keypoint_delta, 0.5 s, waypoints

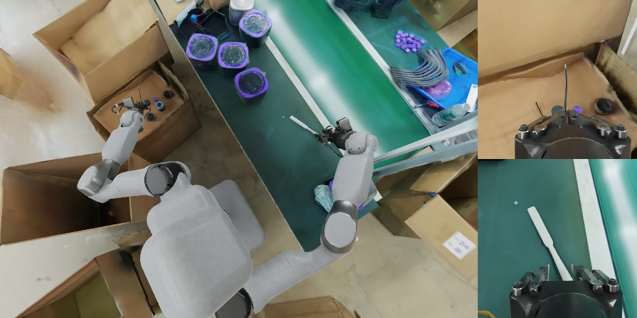R 372 1096 377, -23 87 44, 89 0 46, 35. L -556 1282 626, -20 71 68, 96 -1 29, 2. Camera 1133, 0 97 22, 100 0 0

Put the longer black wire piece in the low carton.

R500500500495500498503500503 L447619538448507472462507464
